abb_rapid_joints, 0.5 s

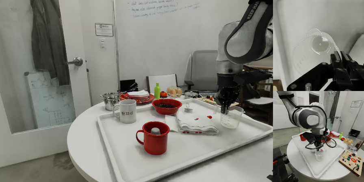R joints -11 14 -2 -146 -12 160 9, 441 -102 84, -2 -8 -100, 16 98 -8, 4. Camera 134 490 327, 85 -46 -26, -48 -88 -2
MoveAbsJ [-11.3,14.4,-1.5,-146.0,-12.1,160.1,8.6], vmax, fine, tool0;
g_MoveTo 3.9;

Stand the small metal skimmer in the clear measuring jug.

MoveAbsJ [-11.2,14.6,-1.5,-146.2,-12.8,160.5,9.1], vmax, fine, tool0;
g_MoveTo 29.6;
